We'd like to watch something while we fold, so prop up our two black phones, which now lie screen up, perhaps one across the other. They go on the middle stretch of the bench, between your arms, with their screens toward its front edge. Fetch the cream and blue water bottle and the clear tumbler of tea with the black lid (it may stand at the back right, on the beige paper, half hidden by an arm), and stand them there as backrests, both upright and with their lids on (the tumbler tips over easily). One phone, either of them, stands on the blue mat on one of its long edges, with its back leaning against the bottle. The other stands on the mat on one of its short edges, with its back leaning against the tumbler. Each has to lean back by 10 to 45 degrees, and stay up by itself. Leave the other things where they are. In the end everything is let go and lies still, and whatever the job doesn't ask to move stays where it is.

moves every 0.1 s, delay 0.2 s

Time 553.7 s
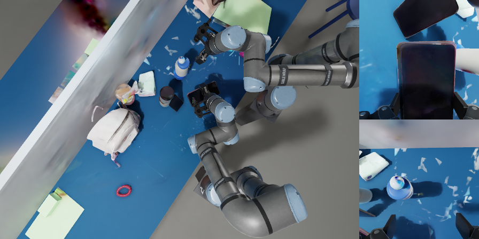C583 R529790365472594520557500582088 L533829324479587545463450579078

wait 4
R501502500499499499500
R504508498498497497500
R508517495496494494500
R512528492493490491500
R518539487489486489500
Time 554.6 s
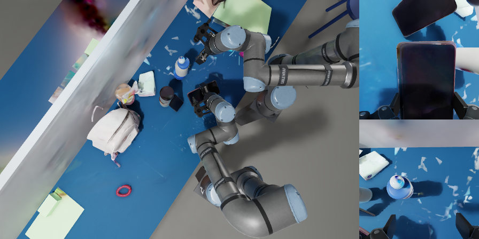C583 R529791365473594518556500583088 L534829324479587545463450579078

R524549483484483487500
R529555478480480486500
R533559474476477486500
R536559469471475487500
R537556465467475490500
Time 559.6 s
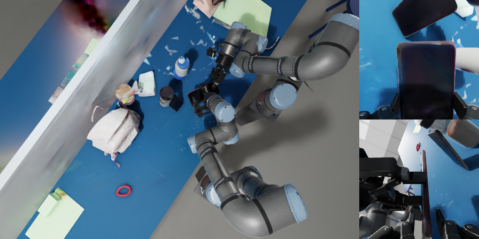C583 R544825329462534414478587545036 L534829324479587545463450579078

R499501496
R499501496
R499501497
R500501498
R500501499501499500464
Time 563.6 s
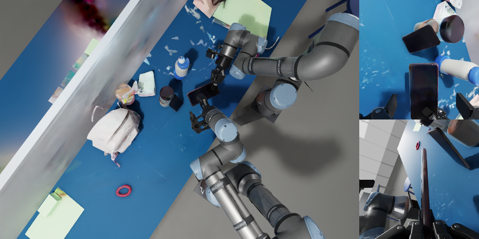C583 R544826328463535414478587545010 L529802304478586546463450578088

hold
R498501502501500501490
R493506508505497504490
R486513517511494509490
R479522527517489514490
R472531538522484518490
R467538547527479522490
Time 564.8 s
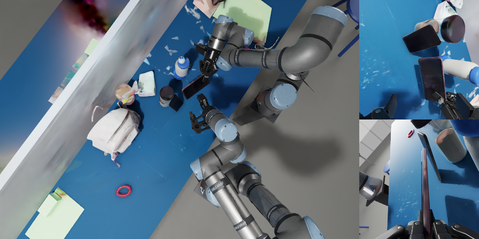C583 R532839345471554421443556560010 L529802304478586545463450578088

R482529537516481513490
R489520525510487508490
R494512514506492505490
R497507508503496502490
R499504503
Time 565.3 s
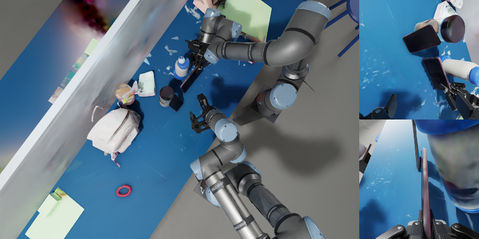C583 R525848357478565427424535555010 L529802304478586545463450578088

R500503502
R500502501
hold
hold
hold
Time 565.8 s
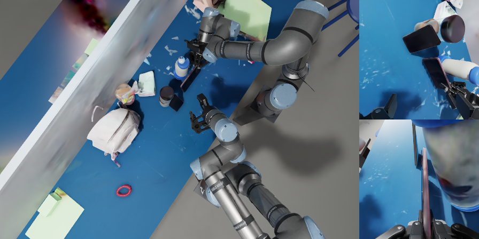C583 R525848358479566428423534554010 L529802304478586545463450578088

hold
R498502501
R496505502
R494507503
R493508504
R494507504
R495506503
R496505503
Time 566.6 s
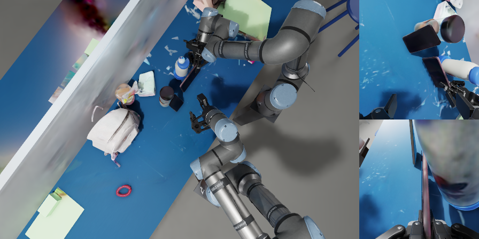C583 R524850359479566428423535554010 L529802304478586545463450578088

R497503502
R498502502
R498501501
R499500501500500501525
R499500501500500501525
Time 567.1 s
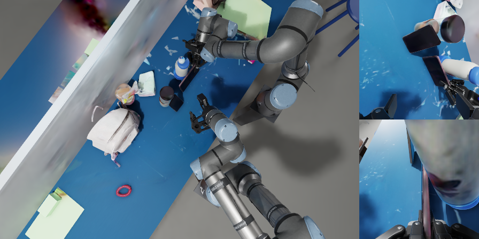C583 R523852360479566428423535554010 L529802304478586545463450578088

R499499501500500500525
R499499501500500500525
R500499500500500500517
R500499500
R502485512
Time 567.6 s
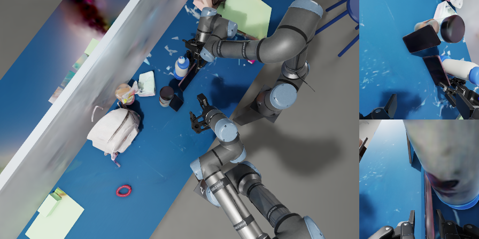C583 R523852360479566428423534554035 L529802304478586545463450578088

R504470524
R507457534500500500526
R509448539500500500526
R511443541500500500540
R512441541500500500540
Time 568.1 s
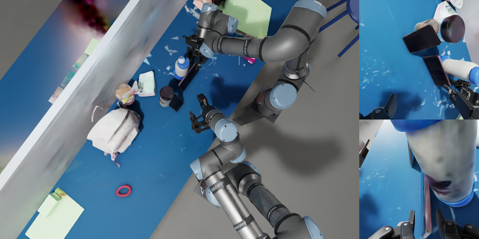C583 R524845366479566428423535554035 L529802304478586545463450578088

R509454531500500500539
R507468521500500500526
R504481512500500500515
R502490506501500500513
R501495503
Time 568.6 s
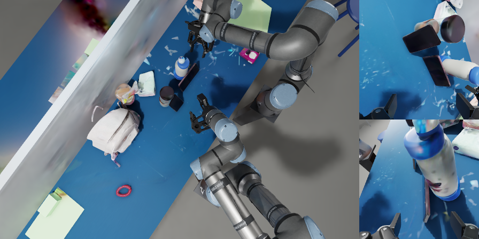C583 R526831375479565427423535554085 L529802304478586545463450578088

R501498501
hold
hold
R500502499
R500502499
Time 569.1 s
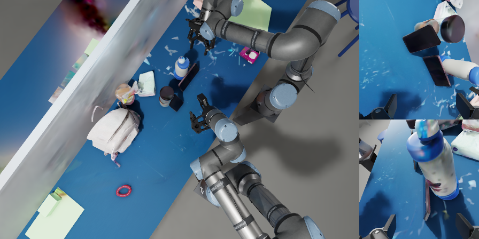C583 R527829376479566428423534554088 L529802304478586545463450578088

R500502499
R499502499
R499501499
hold
hold
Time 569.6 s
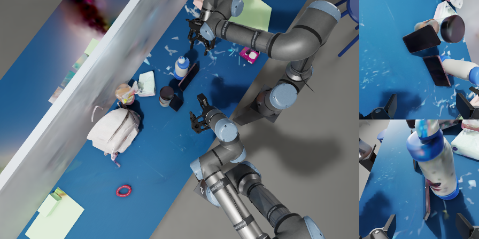C583 R527830376479566428423534554088 L529802304478586545463450578088

hold
hold
hold
hold
hold
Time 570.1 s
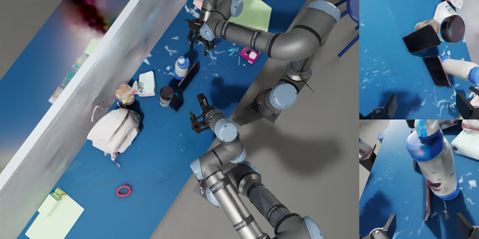C583 R527830376479566428423534554088 L529802304478586545463450578088

hold
hold
hold
hold
hold
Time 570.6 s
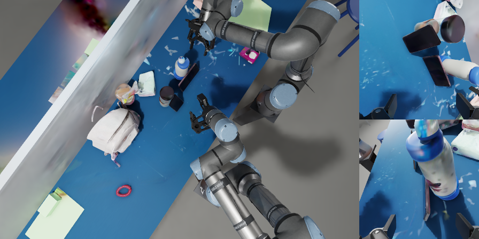C583 R527830376479566428423534554088 L529802304478586545463450578088

hold
hold
hold
hold
hold
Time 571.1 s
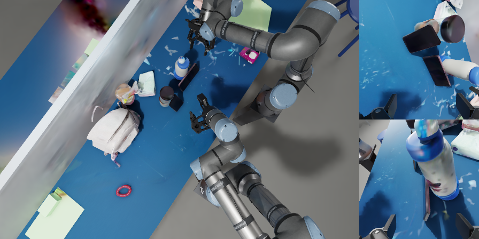C583 R527830376479566428423534554088 L529802304478586545463450578088

done
